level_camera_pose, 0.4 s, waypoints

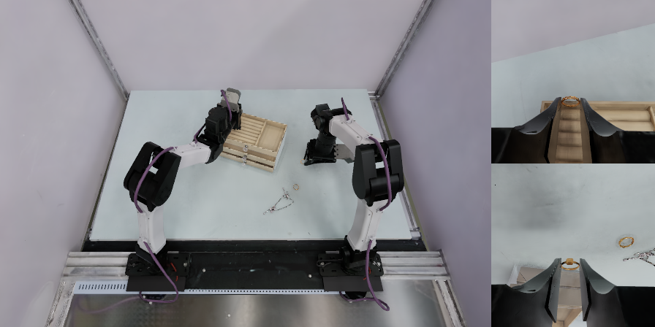R 222 888 538, 2 100 0, -14 0 -99, 20. L -39 785 696, 34 13 93, 94 0 -34, 20. Camera 952, -1 86 51, 100 1 0
R555722385502600500486500401020 L490696424534513593594500466020

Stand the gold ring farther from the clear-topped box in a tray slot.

R555722385502600500486500401010 L491698424534517593594500466013
